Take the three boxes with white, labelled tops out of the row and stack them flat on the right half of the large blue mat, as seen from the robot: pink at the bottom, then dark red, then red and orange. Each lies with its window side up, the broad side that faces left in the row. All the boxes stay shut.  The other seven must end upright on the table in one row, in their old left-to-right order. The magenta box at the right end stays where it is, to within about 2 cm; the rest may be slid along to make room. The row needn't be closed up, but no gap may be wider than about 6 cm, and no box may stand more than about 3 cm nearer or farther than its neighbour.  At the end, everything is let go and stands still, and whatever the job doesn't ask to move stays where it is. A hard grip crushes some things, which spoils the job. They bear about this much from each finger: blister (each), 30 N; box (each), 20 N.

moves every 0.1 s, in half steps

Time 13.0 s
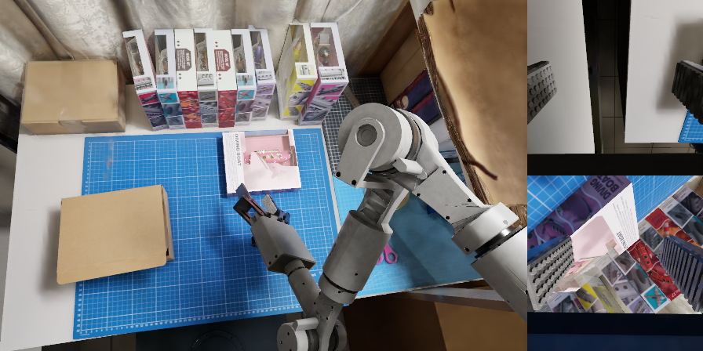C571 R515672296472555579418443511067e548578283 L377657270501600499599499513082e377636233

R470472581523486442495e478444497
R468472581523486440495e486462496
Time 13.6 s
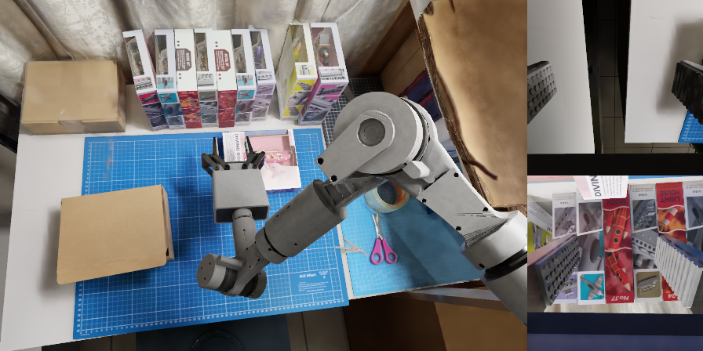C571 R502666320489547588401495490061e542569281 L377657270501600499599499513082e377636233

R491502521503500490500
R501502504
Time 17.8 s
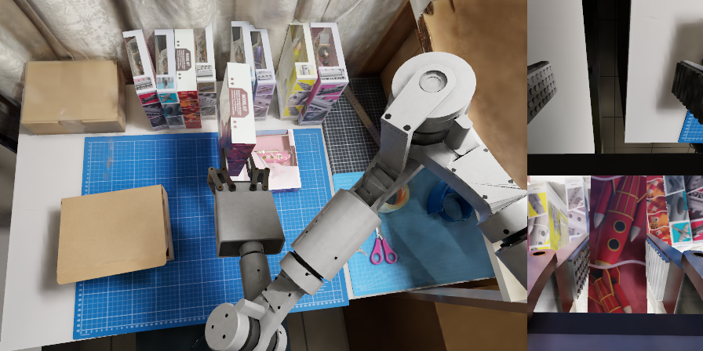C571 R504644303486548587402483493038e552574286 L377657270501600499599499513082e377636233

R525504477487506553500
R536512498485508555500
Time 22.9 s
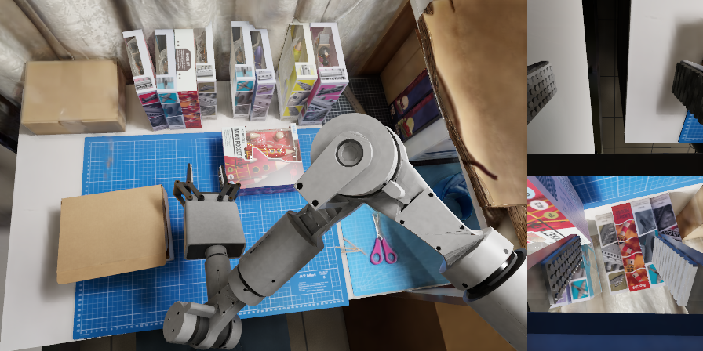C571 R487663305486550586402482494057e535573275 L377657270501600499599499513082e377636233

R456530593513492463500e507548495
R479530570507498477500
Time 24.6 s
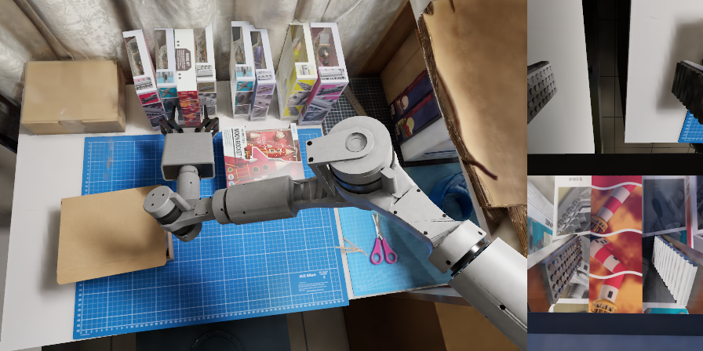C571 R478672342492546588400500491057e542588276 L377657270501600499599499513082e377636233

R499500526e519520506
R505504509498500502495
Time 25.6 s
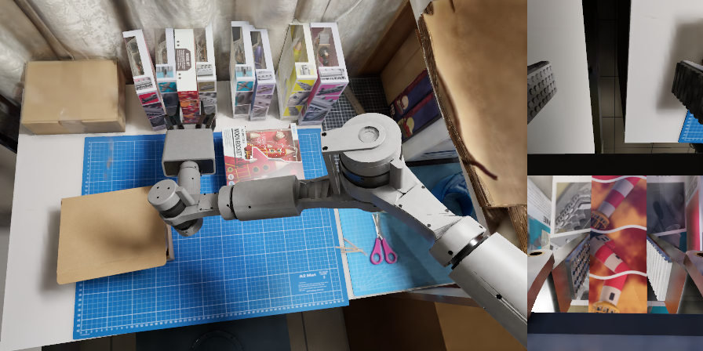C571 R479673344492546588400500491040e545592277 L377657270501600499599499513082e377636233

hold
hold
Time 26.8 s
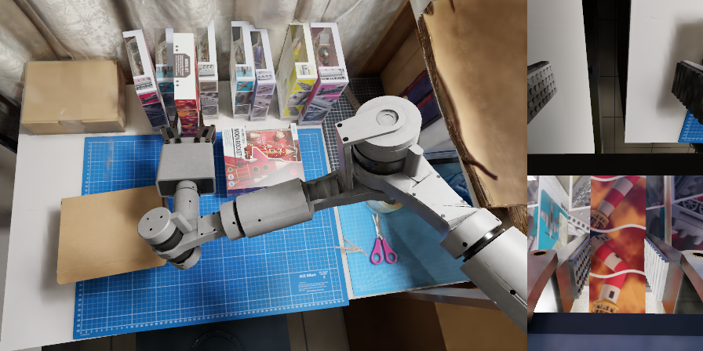C571 R480660328492546588400501491037e546587280 L377657270501600499599499513082e377636233

R506464406
R502466403
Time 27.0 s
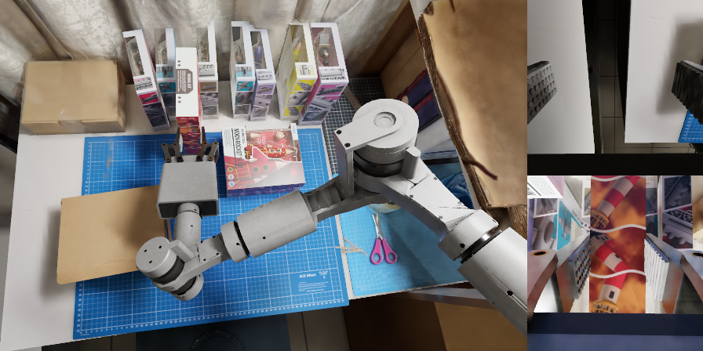C571 R482657318493547588400501492037e545588279 L377657270501600499599499513082e377636233

R506464406500498504500
R510462406499500508500e488516484
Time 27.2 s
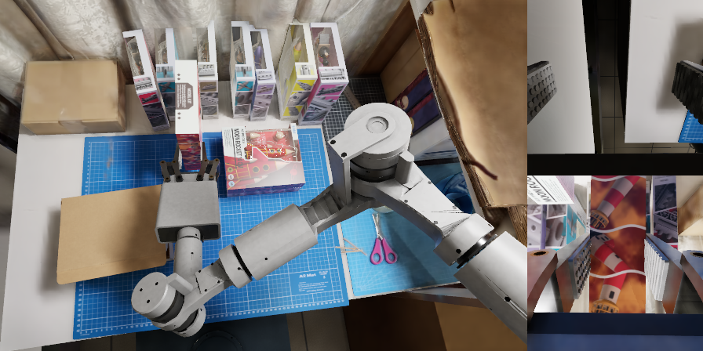C571 R483652308492547588400499492037e544588278 L377657270501600499599499513082e377636233

R527466415495502526500e516530500
R540476424489502541500
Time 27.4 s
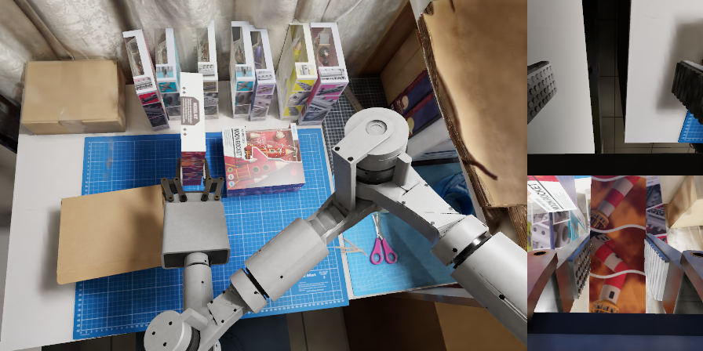C571 R486649299487548587401486493037e546591278 L377657270501600499599499513082e377636233

R555486462488504551500
R557494493487506557500
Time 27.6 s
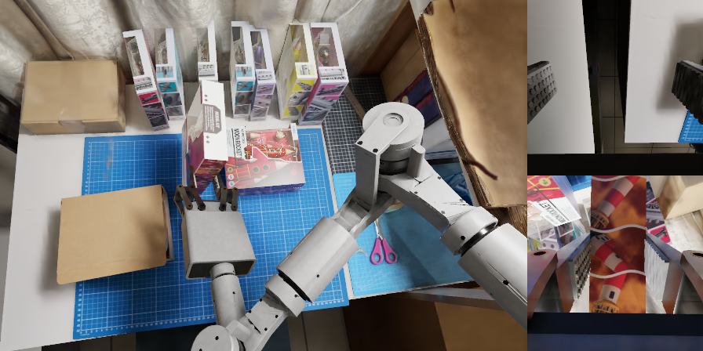C571 R491647296478548585406465496037e554594281 L377657270501600499599499513082e377636233

R567500510487508559500
R565504512487508559500
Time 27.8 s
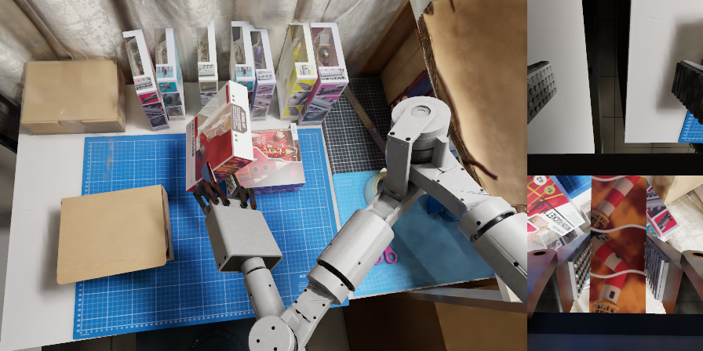C571 R498647297469546583417444500037e565596285 L377657270501600499599499513082e377636233

R565504514487508559500
R563504514487508559500
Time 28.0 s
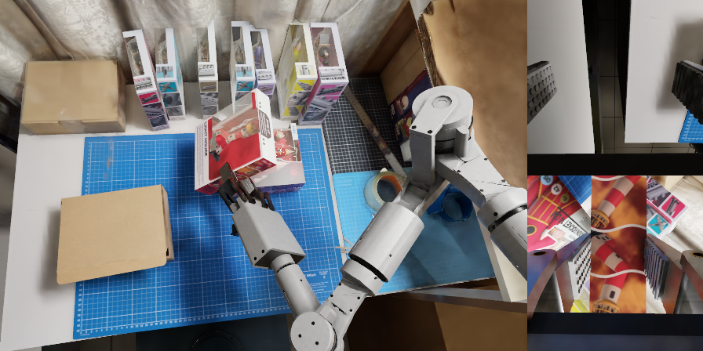C571 R505649297463544582432428508037e570590289 L377657270501600499599499513082e377636233

R558494519489506559500e421348516
R562494522488506563500e416394494
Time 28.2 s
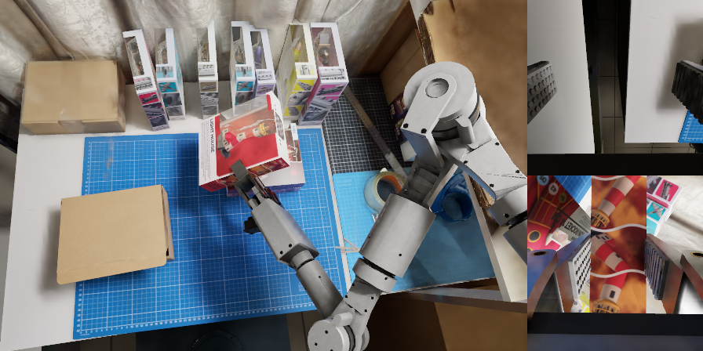C571 R510649299457539581448415513037e564578290 L377657270501600499599499513082e377636233

R562490524488508567500e466466496
R564494524488506567500e529526508
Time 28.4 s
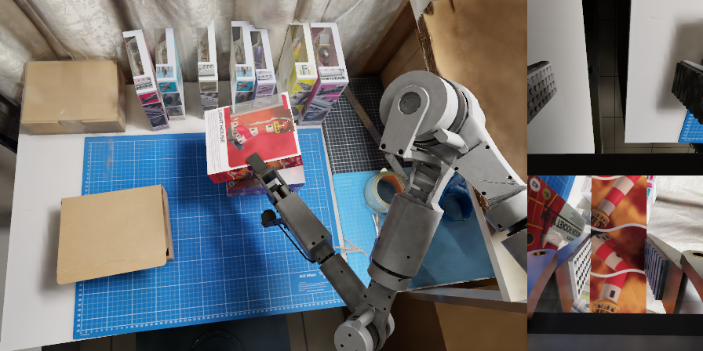C571 R514647301451532581468407517037e560574290 L377657270501600499599499513082e377636233

R549528514490504551500
R545556512491506543500
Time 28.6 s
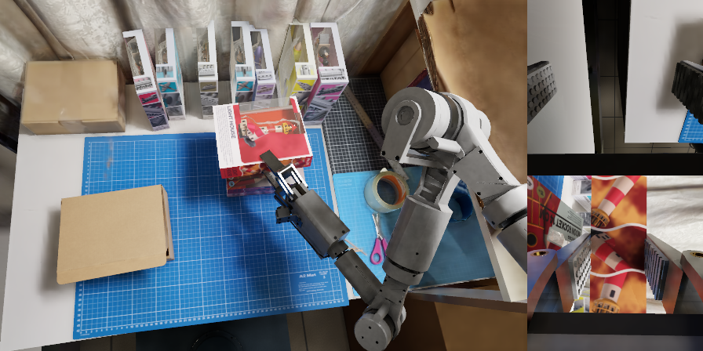C571 R520650303445523580492403522037e568583291 L377657270501600499599499513082e377636233

R526570505493504521500
R510572499
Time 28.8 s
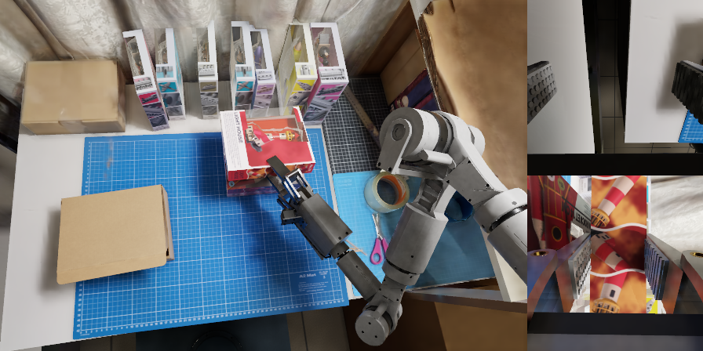C571 R523657303445522581497403524037e572590290 L377657270501600499599499513082e377636233

R500544498
R500524498
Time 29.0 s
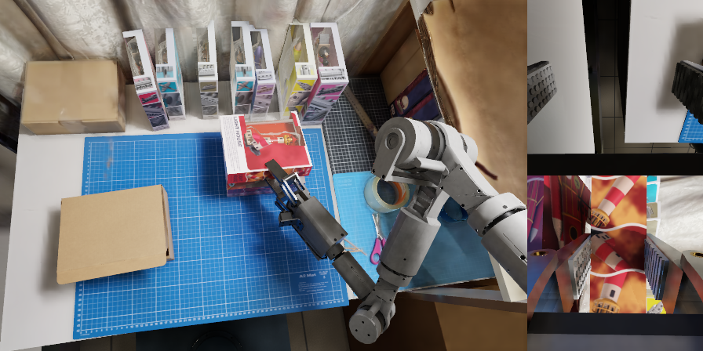C571 R523662303445522581498403525037e572594289 L377657270501600499599499513082e377636233

R500510500
hold
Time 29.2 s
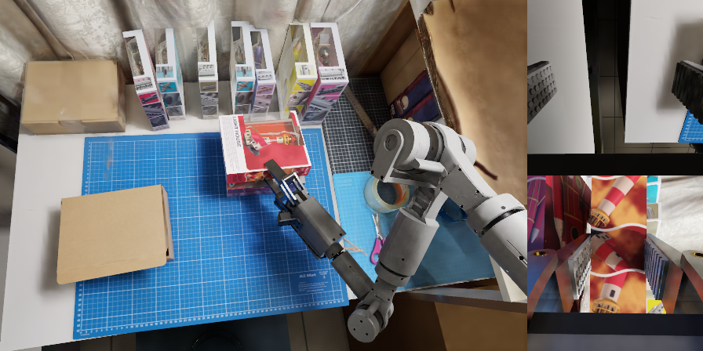C571 R522662303445521581497403524037e572594289 L377657270501600499599499513082e377636233

hold
hold
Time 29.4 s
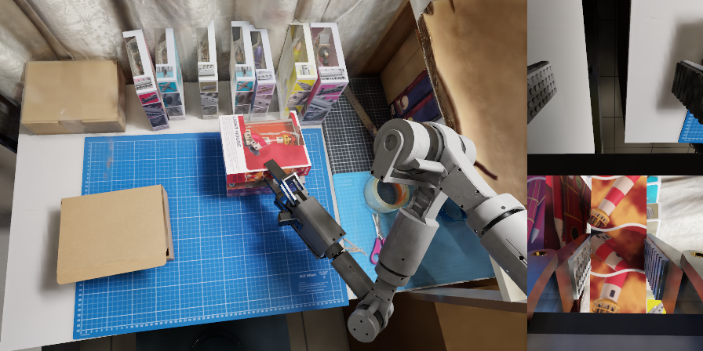C571 R522662303445521581497403524037e572594289 L377657270501600499599499513082e377636233

R498502498499500496514
R496506498499500494500
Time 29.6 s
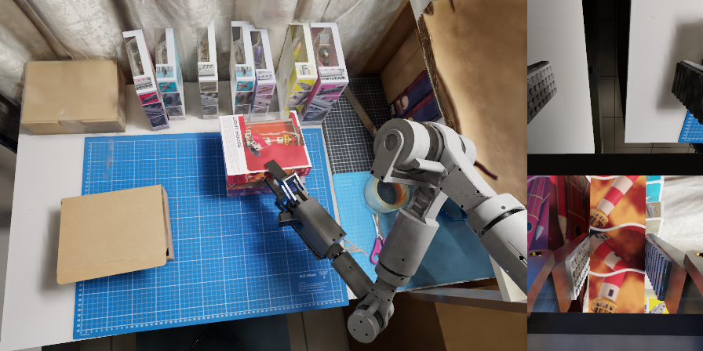C571 R523663303446523581496403525044e572594289 L377657270501600499599499513082e377636233

R495508495497498492505
R495508495496498487500
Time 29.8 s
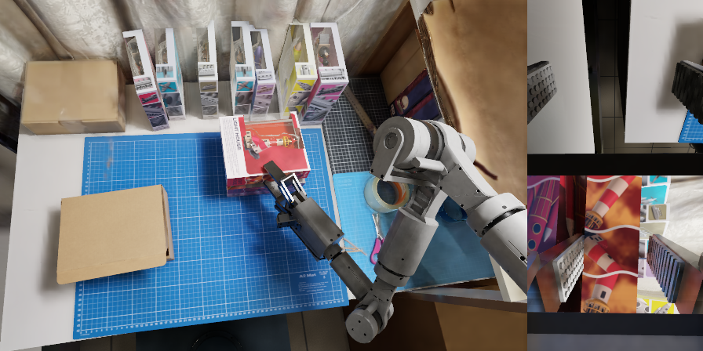C571 R522664302446526580492404526047e571593289 L377657270501600499599499513082e377636233

R497508496498498488504
R495506495498496488507
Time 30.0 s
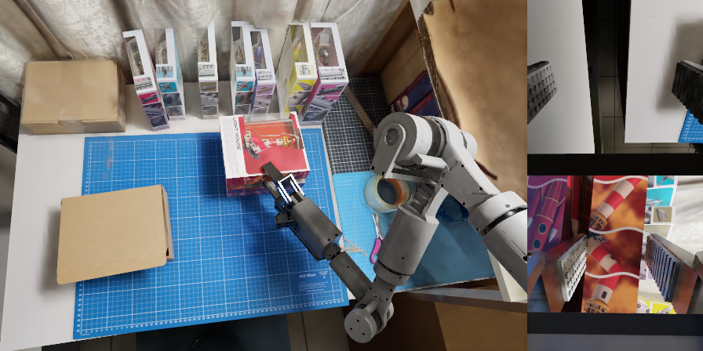C571 R522665302447530579487405527048e570591289 L377657270501600499599499513082e377636233

R502506484498496488512
R509502477497498490508
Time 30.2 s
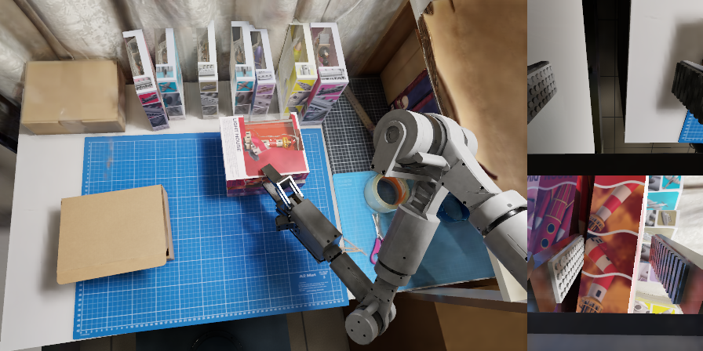C571 R522666300447533578483406528054e569591289 L377657270501600499599499513082e377636233

R511494457506500501506
R511486443517500510500
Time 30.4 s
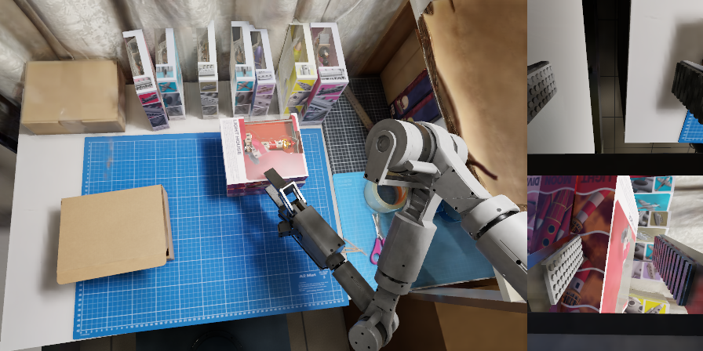C571 R523663296447527580485404523057e567595287 L377657270501600499599499513082e377636233

R503494446517498512500
R495496461517498512500
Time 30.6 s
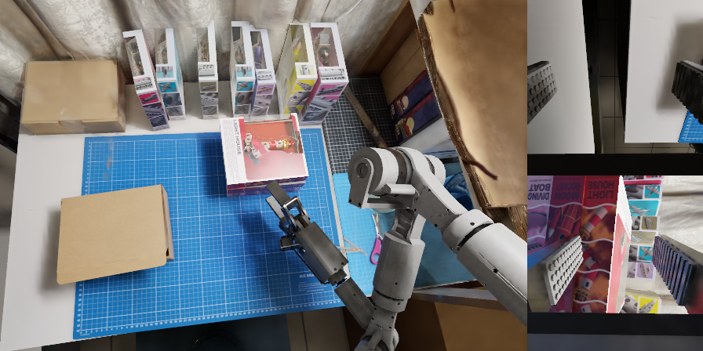C571 R523662291445519581489402516057e566603282 L377657270501600499599499513082e377636233

R496502479507500505500
R499504492e508512497
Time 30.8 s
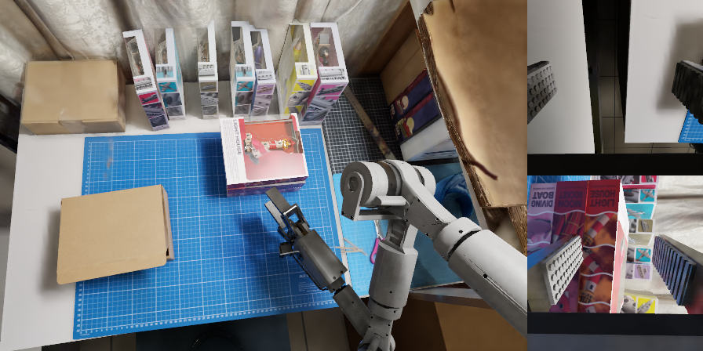C571 R523663289445517581491401514057e565607280 L377657270501600499599499513082e377636233

Re512504501
hold
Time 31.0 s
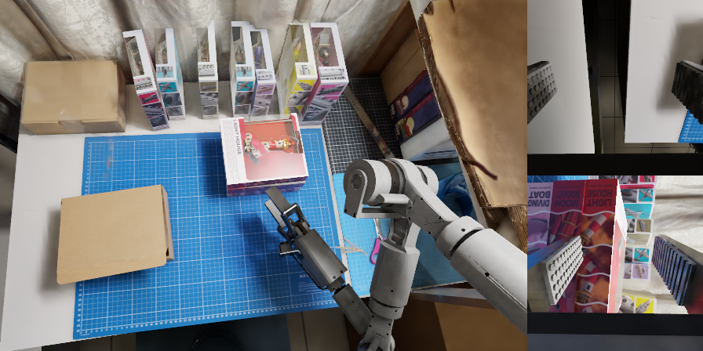C571 R523662289445517582491401514057e566607281 L377657270501600499599499513082e377636233

hold
hold
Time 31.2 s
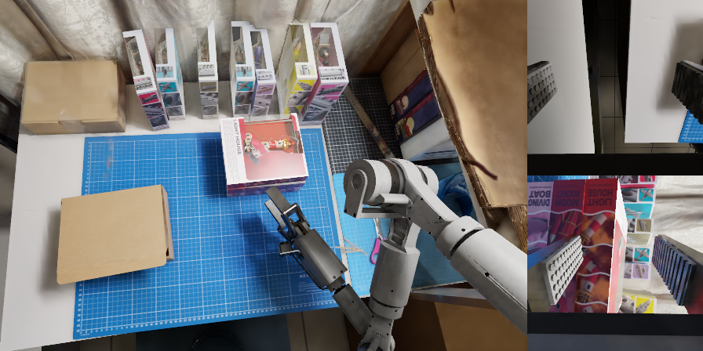C571 R523662289445517582491401514057e566607281 L377657270501600499599499513082e377636233

hold
hold
